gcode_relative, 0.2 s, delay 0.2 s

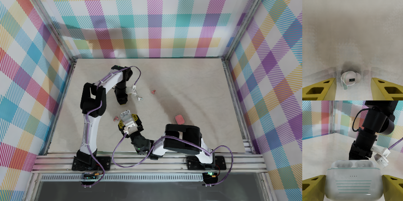R 204 111 134, 89 45 2, 44 -88 17, 59. L 382 181 22, -15 16 -98, -92 -38 8, 38. Camera -150 -24 942, 50 1 -87, 0 -100 -1

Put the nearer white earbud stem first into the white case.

T1 G91 G1 X0.0 Y0.0 Z0.0 A0.0 B0.0 C0.0 S18.8
T2 G91 G1 X0.2 Y0.1 Z-1.1 A-0.1 B0.0 C0.0 S33.2
